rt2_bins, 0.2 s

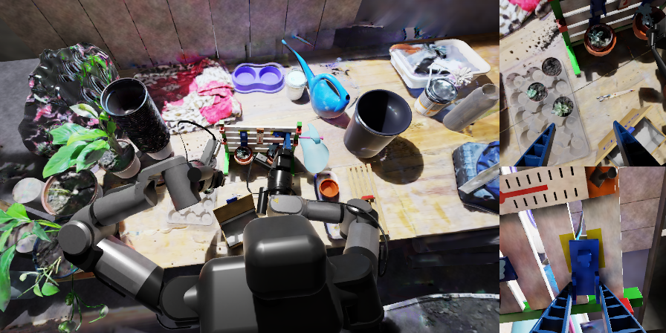R 526 -143 197, 97 -24 -1, -2 -15 99, 28. L 374 135 268, 43 -18 -88, -40 -92 -1, 60. Camera 19 30 1137, 39 -2 -92, -9 -100 -2

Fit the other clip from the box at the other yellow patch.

0 128 130 121 177 122 127 255 128 128 128 128 128 128 103
